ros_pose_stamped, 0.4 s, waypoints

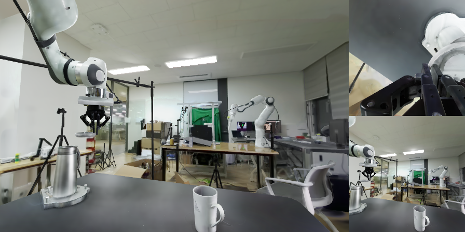R 563 348 327, 15 18 -97, -75 66 0, 6. Camera 88 -305 353, 90 42 8, 42 -91 0
pose: {position: {x: 0.5628, y: 0.3476, z: 0.3271}, orientation: {x: -0.411, y: 0.904, z: 0.049, w: 0.107}}
gripper: {position: 0.0059}

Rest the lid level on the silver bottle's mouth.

pose: {position: {x: 0.5443, y: 0.4503, z: 0.3172}, orientation: {x: -0.369, y: 0.922, z: 0.042, w: 0.109}}
gripper: {position: 0.0000}
